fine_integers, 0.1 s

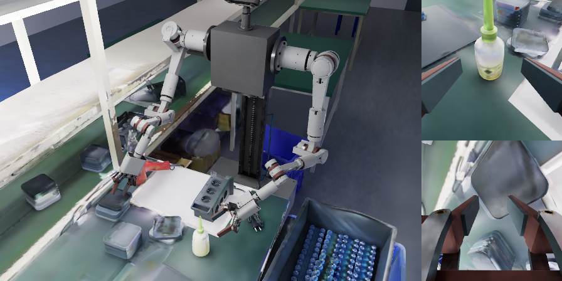R 651 -283 94, 44 -31 -84, -69 49 -54, 41. L 641 183 103, 56 -60 -57, -73 -68 0, 77. Camera 1499 621 1166, -73 -39 -56, -47 88 0
65101,-28274,9361,-12797,24826,-7192,4084,64121,18338,10322,22934,-9939,11967,7749

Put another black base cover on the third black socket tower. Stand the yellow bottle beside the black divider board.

64033,-28135,9265,-13020,24619,-7380,4378,64117,18348,10315,22940,-9948,11958,7778
